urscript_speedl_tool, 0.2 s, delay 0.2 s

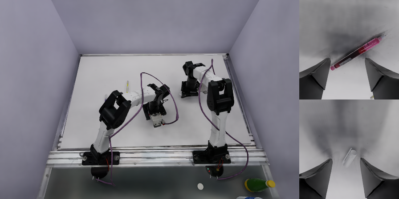R 230 931 576, 8 100 -2, -10 -1 -99, 53. L 22 932 450, 3 100 -9, -95 0 -31, 66. Camera 951, 0 87 49, 100 0 0

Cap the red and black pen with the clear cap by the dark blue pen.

speedl(in_tool([0.001, -0.005, -0.003, 0.00, 0.00, 0.00]), a=5) # right
rq_move(99) # right
speedl(in_tool([-0.005, -0.004, -0.011, 0.00, -0.01, 0.04]), a=5) # left
rq_move(56) # left
